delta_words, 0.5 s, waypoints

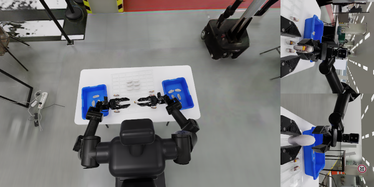R -18 1173 380, -99 13 -6, -6 1 100, 22. L -100 1150 375, 98 10 16, 17 -7 -98, 40. Camera 1328, 0 93 37, 100 0 0

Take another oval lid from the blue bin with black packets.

R right 8 down 8 away 63 tipaway 3 ccw 1 tipright 27 close 22 L left 125 down 15 away 18 tipnear 20 ccw 25 tipleft 15 open 1
